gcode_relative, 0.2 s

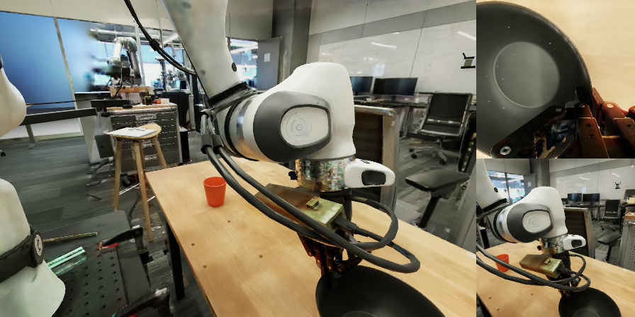R 471 -256 75, 0 -22 -98, -1 98 -22, 5. Camera 186 -418 395, 49 80 -33, 85 -52 0

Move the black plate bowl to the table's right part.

G91 G1 X-0.7 Y0.0 Z-7.7 A0.0 B0.0 C0.0 S0.0
